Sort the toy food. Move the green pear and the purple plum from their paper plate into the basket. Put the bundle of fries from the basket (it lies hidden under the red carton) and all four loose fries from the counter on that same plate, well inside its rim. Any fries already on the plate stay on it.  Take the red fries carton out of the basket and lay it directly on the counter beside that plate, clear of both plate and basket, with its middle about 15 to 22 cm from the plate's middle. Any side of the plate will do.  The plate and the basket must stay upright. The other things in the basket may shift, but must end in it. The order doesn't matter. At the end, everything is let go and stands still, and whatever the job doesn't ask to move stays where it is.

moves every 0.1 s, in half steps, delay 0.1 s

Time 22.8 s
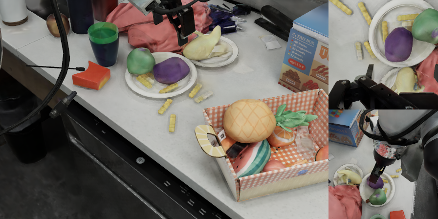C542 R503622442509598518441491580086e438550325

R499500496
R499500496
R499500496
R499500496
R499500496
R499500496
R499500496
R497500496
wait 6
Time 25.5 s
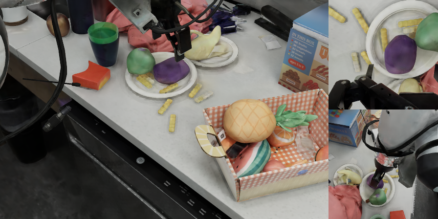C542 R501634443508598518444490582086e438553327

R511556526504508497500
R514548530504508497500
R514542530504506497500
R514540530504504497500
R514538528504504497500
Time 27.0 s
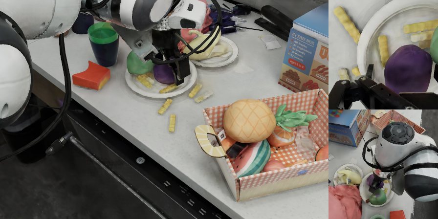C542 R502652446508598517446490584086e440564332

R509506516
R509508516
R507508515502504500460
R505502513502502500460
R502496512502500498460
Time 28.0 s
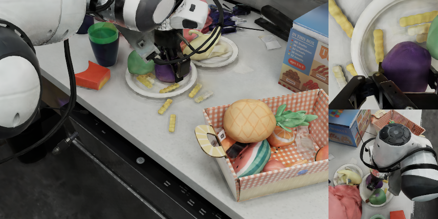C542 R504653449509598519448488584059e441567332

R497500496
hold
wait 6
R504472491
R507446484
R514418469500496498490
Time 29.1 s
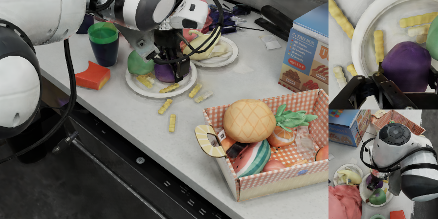C542 R504652448509598519448489584059e441566332

R520400455500492498490
R519408443500476498490
R517424433498460498490
R517436425497450496490
R513442424498444498490
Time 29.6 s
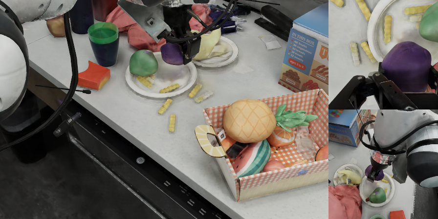C542 R508635444509597521440488579059e441557328

R511442422500442498490
R510440420500440498490
R511440414501440496490
R510442410501440496490
R512450406501440496490
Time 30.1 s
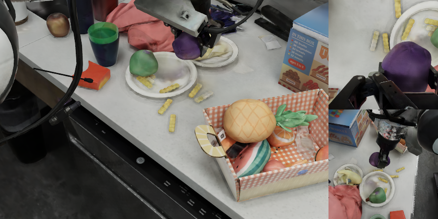C542 R514624433503597524417489555059e444546319

R513456402501440496490
R512468408502440498490
R509478414502440498490
R508486419504440497490
R507492423504440497490
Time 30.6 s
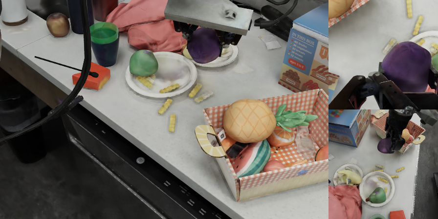C542 R520616419498597524403492524059e447537310

R510496418504440499490
R514496416506442499490
R517498413506442499490
R517498411506442499490
R517500411506442499490
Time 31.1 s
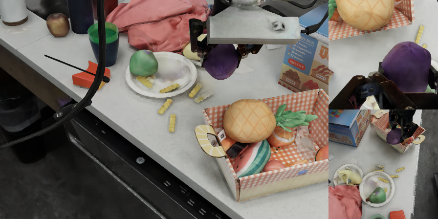C542 R526615404491597523401493489059e450533303

R515500413508440498490
R515500413508440498490
R515498415508442498490
R517498415507442496490
R518498417507442496490
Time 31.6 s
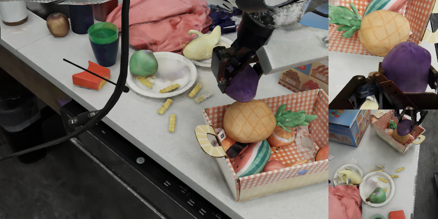C542 R532615388485597520410495456059e453531297

R516500419507442496490
R517502421505442497490
R513508432505442497490
R510512441505442495490
R512524447503454495490
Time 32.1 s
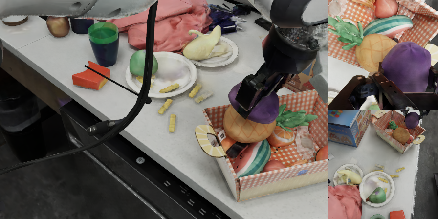C542 R537615375479596517430497429059e455531293

R514538450503466495490
R512558457501478496490
R509574464501484496490
R508562478501488496490
R506562489501492494490
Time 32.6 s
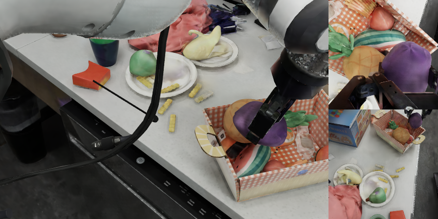C542 R539622367476596515441498419059e457531291

R507556496503494493490
R506554499503494493490
R505546497503494493490
R505542497503494493490
R507536496503494493490
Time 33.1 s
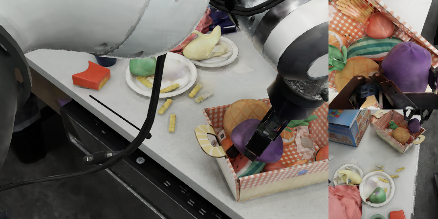C542 R539630366476596514442497419059e459532292

R505532497503494493490
R506532499503494495490
R506532499503494495490
R508532498503494495490
R508526498503494493490
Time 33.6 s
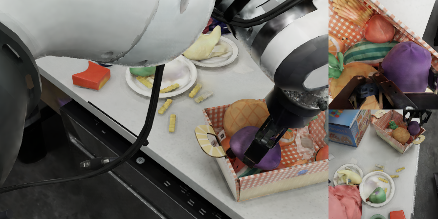C542 R539634366476596513442497419059e459533293

R506520499505494493490
R506514499505494493490
R506512499503494495490
R504510497503494495490
R504510497503494495518
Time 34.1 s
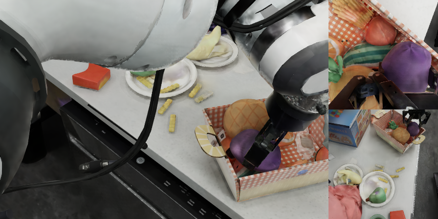C542 R539636366477596514442497418059e460534293

R504510497503496495518
R501506496501498496518
R499502496500498498512
R499498496
R499496496
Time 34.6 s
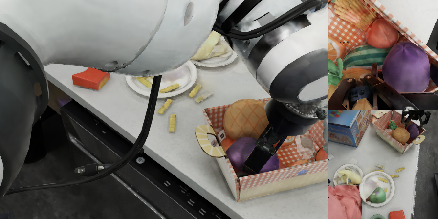C542 R540638366478596514444500417077e460534293

R500494498
R500496498
R498496498
hold
hold
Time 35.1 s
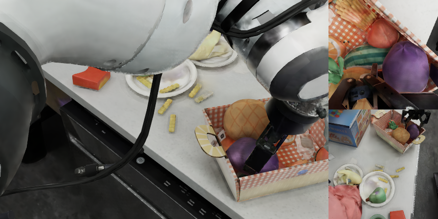C542 R540637366479597514444500417077e460533293

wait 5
R498472500
R498444500
R507406503
R520378508500500500500
R531400510497486495500
R537436513492472491500
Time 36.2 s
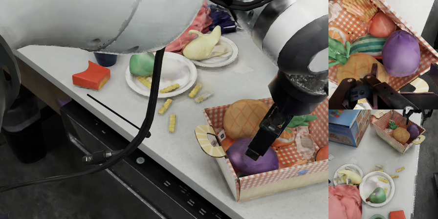C542 R540624366479597514446500416077e458531291

R543476520489460488492
R548502527489452488492
R558516533489448488491
R564520536487448488500
R567518538487448488494
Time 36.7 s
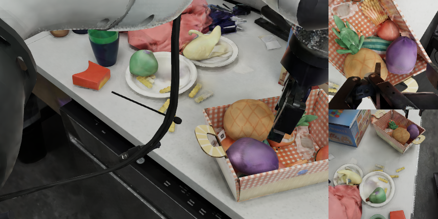C542 R546617366485599503468499405066e460534294

R567516539489446486500
R565514538489448488493
R558512535492454489500
R549510533492462491500
R543510530494468493500
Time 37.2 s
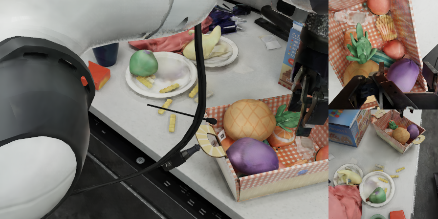C542 R556619370494600493498493400058e465544300

R534510528494472493500
R530510527495476495500
R528510525495476495500
R521510522495482497500
R519510523497484495500
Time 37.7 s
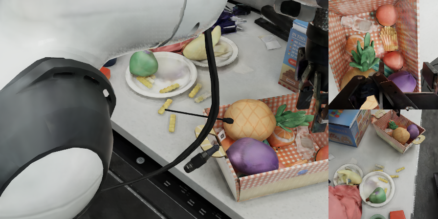C542 R561619372500599490513490401058e468549303

R517510521497484495500
R514510520497486496500
R512508520499490496500
R510510518500494498500
R508510519
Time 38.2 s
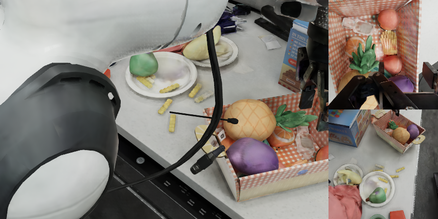C542 R563619372502599488519488402058e468551304

R508510519
R507510517
R505508515
R504504509
R503498504
